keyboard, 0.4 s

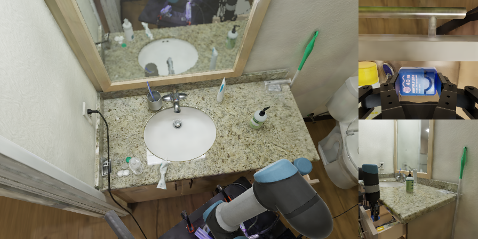R 553 1294 289, -1 100 4, -99 -1 -14, 47. Camera 1213, 0 89 45, 100 0 0

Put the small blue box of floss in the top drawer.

> f19 w1 z14
